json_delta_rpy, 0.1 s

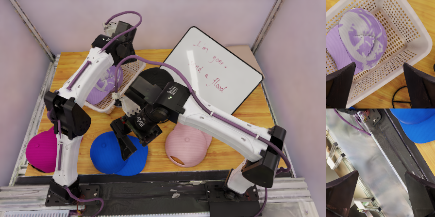R 106 42 257, -21 60 -77, 61 -54 -58, 85. L 515 140 203, 66 32 -68, 37 -93 -7, 84. Camera -84 -48 847, 49 0 -87, -3 -100 -1

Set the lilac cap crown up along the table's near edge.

{"right": {"position": {"x": -0.1, "y": -0.1, "z": -0.6}, "grip": 1.00}, "left": {"position": {"x": 0.2, "y": -0.2, "z": -0.5}, "grip": 1.00}}
